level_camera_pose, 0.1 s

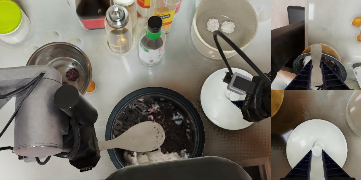R 270 918 153, -39 91 16, 38 0 93, 27. L -87 762 19, 13 98 -17, -25 20 95, 23. Camera 956, 0 98 19, 100 0 0
R568730288461591516538500593027 L478690255513598483475520595023

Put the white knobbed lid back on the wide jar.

R568730288461591516538500593000 L479690255513598483476520595000
